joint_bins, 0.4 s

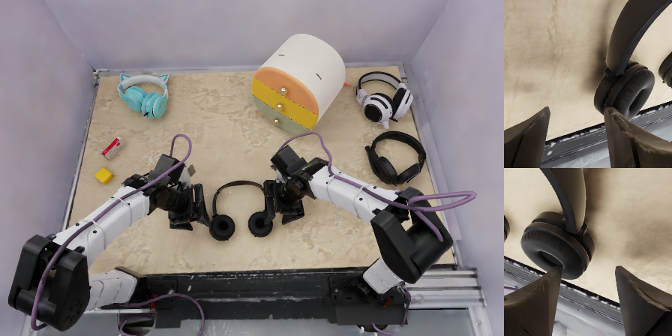R joints 37 97 58 -39 -20 34, 190 -66 36, -7 38 -92, 6 -92 -38, 52. L joints -23 81 44 -41 19 -32, 181 147 46, 4 -39 -92, 12 -91 39, 53. Camera -26 -8 898, 40 1 -92, -2 -100 -1

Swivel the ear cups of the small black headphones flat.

126 129 130 140 111 135 148 128 133 135 135 146 128 149
